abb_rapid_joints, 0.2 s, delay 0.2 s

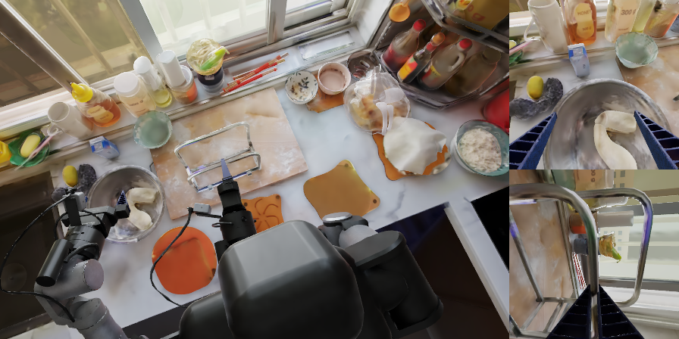R joints -24 -10 71 -112 64 93 -104, 388 -20 184, 98 -8 -19, 18 -4 98, 9. L joints -2 29 23 -125 48 74 101, 435 323 164, 77 -22 -60, -25 -97 2, 103. Camera 132 -9 1065, 22 -10 -97, -39 -92 0
T_ROB_R: MoveAbsJ [-24.3,-10.0,71.0,-111.9,64.4,92.9,-104.1], vmax, fine, tool0;
T_ROB_R: g_MoveTo 9.3;
T_ROB_L: MoveAbsJ [-2.1,29.4,23.4,-124.9,48.1,73.7,100.9], vmax, fine, tool0;
T_ROB_L: g_MoveTo 103.4;

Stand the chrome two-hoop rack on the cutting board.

T_ROB_R: MoveAbsJ [-24.2,-10.0,71.3,-111.7,64.5,92.3,-104.1], vmax, fine, tool0;
T_ROB_R: g_MoveTo 0.0;
